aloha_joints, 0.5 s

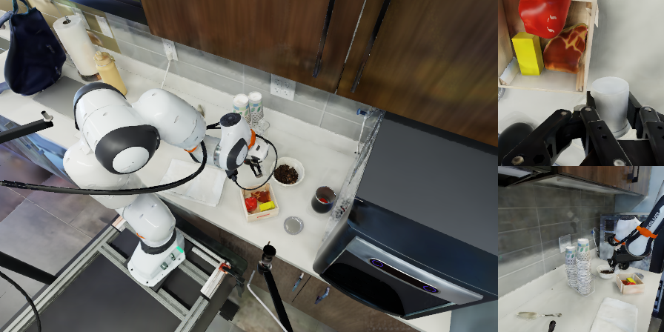R joints -9 -8 -12 -158 -32 165 46, 421 -152 132, 21 -21 -96, 62 78 -3, 35. Camera -139 -475 1106, 47 31 -82, 56 -83 0
[-0.165, -0.132, -0.213, -2.759, -0.563, 2.872, 0.809, 0.40]

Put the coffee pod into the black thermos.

[-0.173, -0.029, -0.306, -2.523, -0.233, 2.683, 0.806, 0.00]
